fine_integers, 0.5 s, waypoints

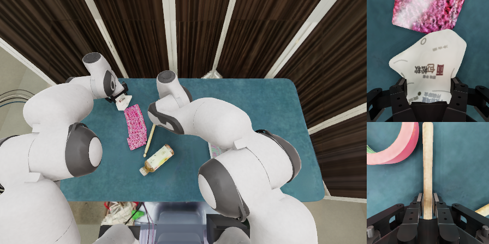R 619 52 24, 0 0 -100, -70 72 0, 16. L 703 352 21, 0 0 -100, -70 71 0, 57. Camera 240 -16 868, 36 0 -93, 2 -100 1
61883,5208,2352,11829,-29088,-38,1589,70280,35214,2064,-11914,29044,13,5739

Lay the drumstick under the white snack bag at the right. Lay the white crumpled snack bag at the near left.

59957,2161,10352,11817,-29095,-153,0,65233,37092,6064,-11894,29043,-4,1763
